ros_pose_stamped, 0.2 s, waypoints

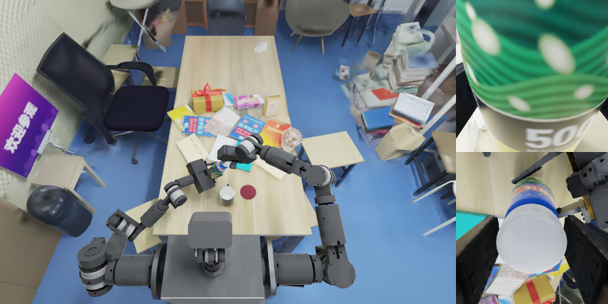R 504 -43 258, 24 37 -90, -7 93 36, 41. L 536 10 138, 58 -67 -46, -81 -43 -39, 67. Camera -157 -41 1295, 57 -1 -82, -1 -100 0
right_pose: {position: {x: 0.5044, y: -0.0430, z: 0.2584}, orientation: {x: -0.010, y: 0.974, z: 0.187, w: 0.127}}
right_gripper: {position: 0.0413}
left_pose: {position: {x: 0.5365, y: 0.0101, z: 0.1375}, orientation: {x: 0.674, y: -0.524, z: 0.510, w: 0.104}}
left_gripper: {position: 0.0669}

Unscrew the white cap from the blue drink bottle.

right_pose: {position: {x: 0.5051, y: -0.0433, z: 0.2583}, orientation: {x: -0.206, y: 0.953, z: 0.158, w: 0.157}}
right_gripper: {position: 0.0000}
left_pose: {position: {x: 0.5364, y: 0.0120, z: 0.1356}, orientation: {x: 0.674, y: -0.526, z: 0.509, w: 0.101}}
left_gripper: {position: 0.0257}
